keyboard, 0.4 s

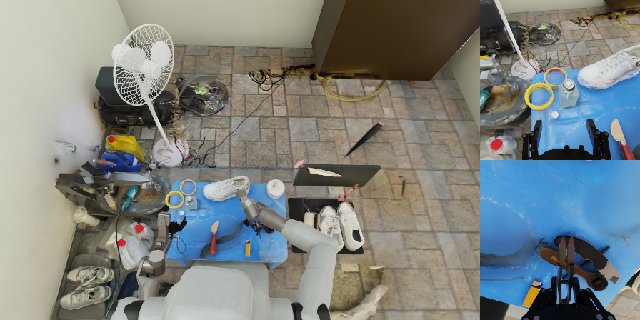R 82 1330 301, 6 100 -1, 92 -6 40, 23. L -285 1216 299, 12 58 81, 99 -1 -14, 70. Camera 1410, 1 89 45, 100 -1 0

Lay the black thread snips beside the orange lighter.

R> a31 f11 s44 i1 e12 j2 x23
